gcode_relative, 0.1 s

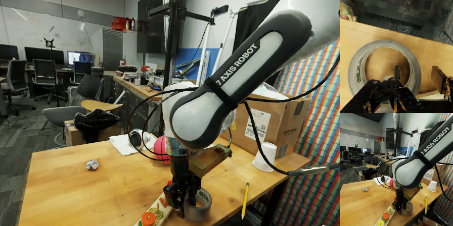R 392 171 33, -25 -6 -97, -26 97 0, 45. Camera 131 433 418, 80 -53 -30, -52 -85 10

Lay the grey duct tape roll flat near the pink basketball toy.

G4 P0
